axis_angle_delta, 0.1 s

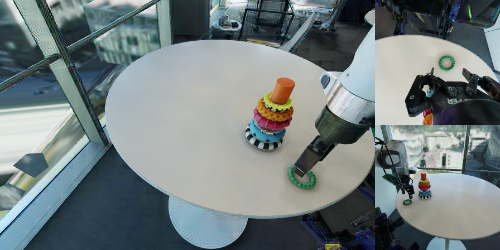R 372 122 52, -1 0 -100, -17 99 0, 88. Camera 277 501 449, 61 -33 -72, -47 -88 1

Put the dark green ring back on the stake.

position: -0.7 0.1 -2.3; rotation: 0.14 -0.60 -0.79 1.1; gripper: 8.8
